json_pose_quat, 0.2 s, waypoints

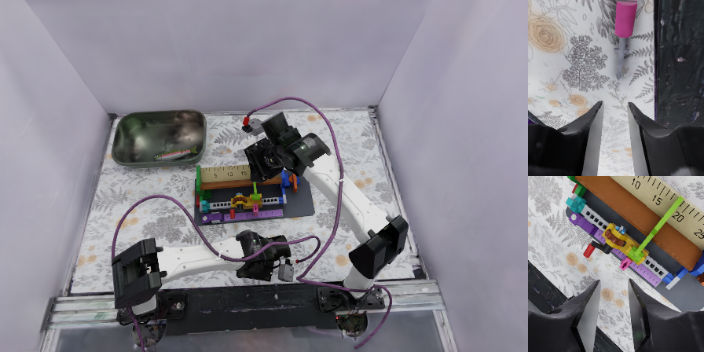R 319 -28 249, 32 55 -77, 63 -73 -26, 31. L 97 14 59, 1 -5 -100, -98 19 -2, 25. Camera -81 -27 966, 48 -3 -88, -4 -100 1
{"right": {"position": [0.319, -0.028, 0.249], "rotation": [0.227, -0.896, -0.288, -0.253], "gripper": 0.031}, "left": {"position": [0.097, 0.014, 0.059], "rotation": [0.012, 0.637, -0.770, 0.024], "gripper": 0.025}}

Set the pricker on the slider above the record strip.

{"right": {"position": [0.311, -0.024, 0.260], "rotation": [0.246, -0.891, -0.297, -0.241], "gripper": 0.032}, "left": {"position": [0.088, 0.001, 0.057], "rotation": [0.034, 0.610, -0.791, 0.021], "gripper": 0.026}}
